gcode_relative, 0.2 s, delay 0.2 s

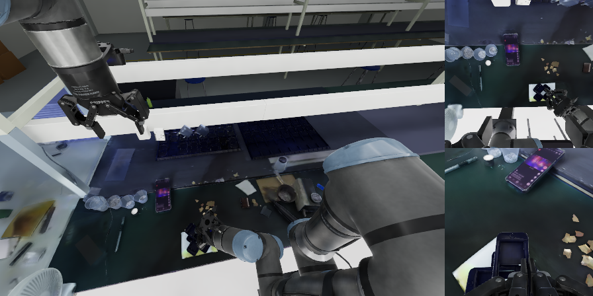R 277 58 39, 44 49 -75, 74 -67 0, 6. L 377 190 518, -1 0 -100, -1 -100 0, 88. Camera 54 0 786, 67 -11 -74, -16 -99 0

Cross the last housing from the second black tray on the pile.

T1 G91 G1 X0.5 Y0.1 Z0.0 A0.0 B0.0 C0.0 S0.0
